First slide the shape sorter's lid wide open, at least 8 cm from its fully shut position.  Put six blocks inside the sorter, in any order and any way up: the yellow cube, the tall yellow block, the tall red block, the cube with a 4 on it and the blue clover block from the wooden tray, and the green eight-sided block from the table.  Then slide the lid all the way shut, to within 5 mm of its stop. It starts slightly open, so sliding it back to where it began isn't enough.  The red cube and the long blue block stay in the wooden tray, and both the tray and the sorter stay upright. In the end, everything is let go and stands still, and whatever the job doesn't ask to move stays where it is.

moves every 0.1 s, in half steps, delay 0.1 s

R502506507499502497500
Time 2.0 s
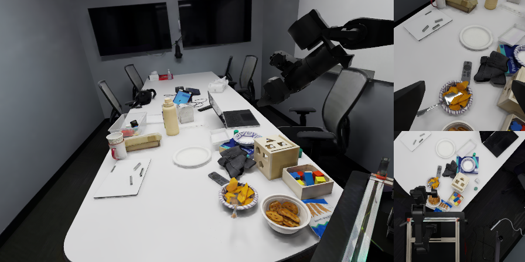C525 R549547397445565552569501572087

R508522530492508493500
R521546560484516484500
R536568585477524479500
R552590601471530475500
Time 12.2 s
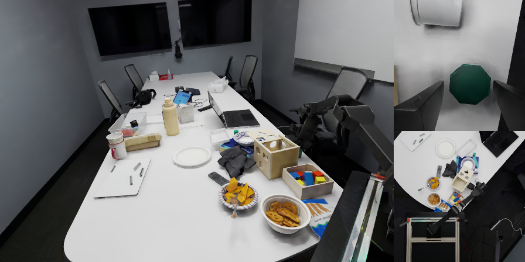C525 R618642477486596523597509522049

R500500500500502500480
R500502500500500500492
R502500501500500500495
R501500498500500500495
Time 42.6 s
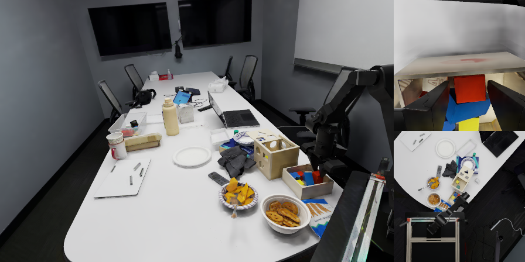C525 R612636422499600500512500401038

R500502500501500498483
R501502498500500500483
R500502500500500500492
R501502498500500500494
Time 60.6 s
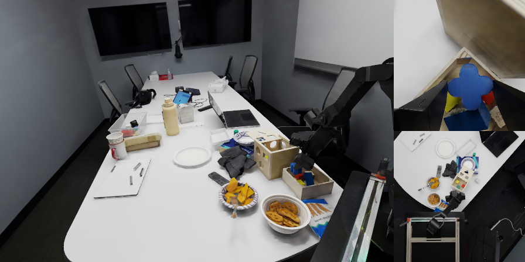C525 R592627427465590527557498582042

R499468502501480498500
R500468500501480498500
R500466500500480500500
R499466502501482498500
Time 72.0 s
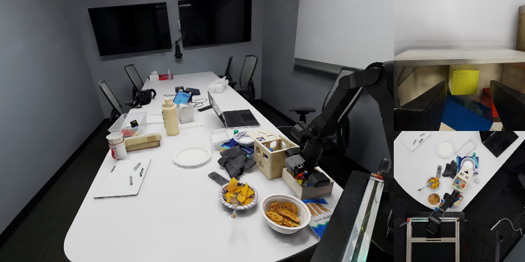C525 R593640419489598519480479596043

R500514500
R500516500
R500516500
R500512500
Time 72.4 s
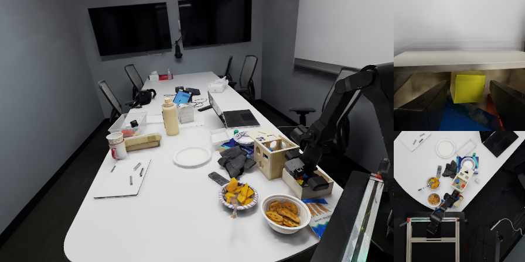C525 R593644419489598519480479596043

R500508500
R500504500
R500502500500500500481
R500502500500500500481
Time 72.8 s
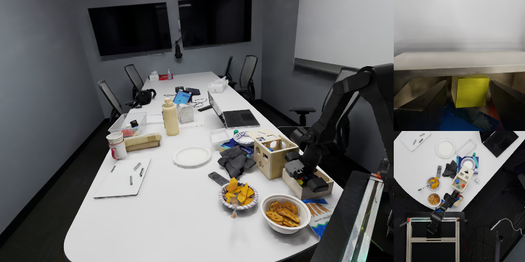C525 R593645419489598519480479596037

R500500500500500500492
R501500498500500500494
R500500500500500500494
R500500500500500500494
R498488499500500500504
R499476502500502500500
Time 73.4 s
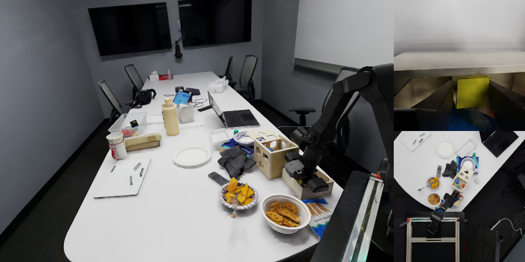C525 R593645419489598519480479596030

R499470502
R500470500500504500500
R499468502
R499470502498504499500
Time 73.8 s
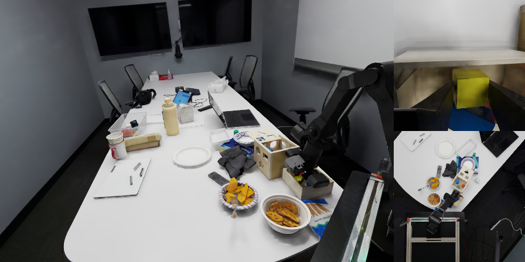C525 R593639419489598519481479596030

R499470502498504499500
R499476502
R498476506500518500500
R497476509498532499500
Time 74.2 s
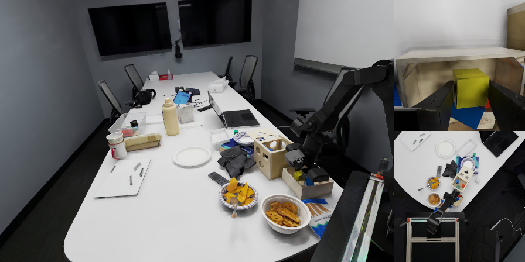C525 R592634420490598518485480597030

R498474512498540499500
R496474511496538501500
R495474513496538501500
R495476513496538499500
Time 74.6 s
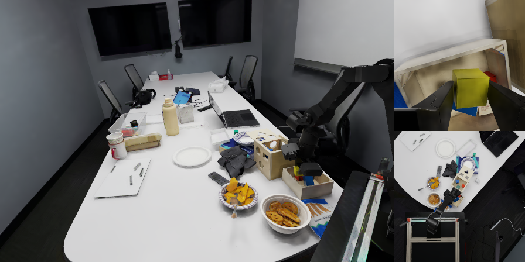C525 R592629422496598518510482598030

R498476512498540499500
R498476512498540499500
R496476511496538501500
R495476513496538501500
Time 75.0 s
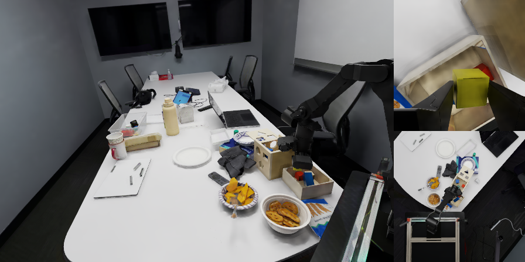C525 R591624424501599517536484592030

R496476511496538499500
R496476511496538499500
R496476511496538501500
R498476512497538501500
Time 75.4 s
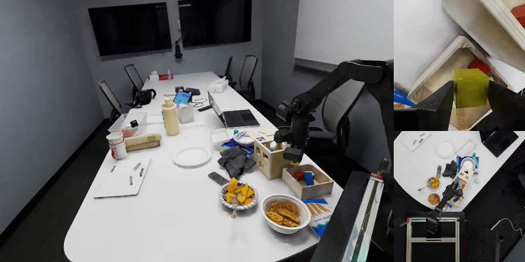C525 R590619427506599513558486580030

R499476510498538499500
R498476512496540499500
R496476511496540499500
R496476511496538501500
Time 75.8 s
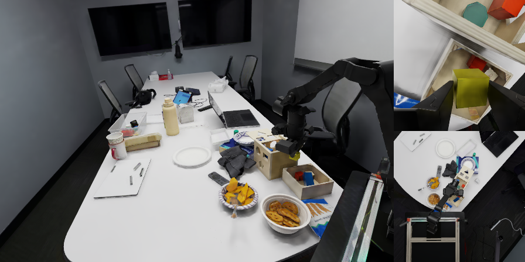C525 R590615429509599508578488562030

R494476511497538501500
R496476511496538499500
R496476511496538499500
R496476511496538501500
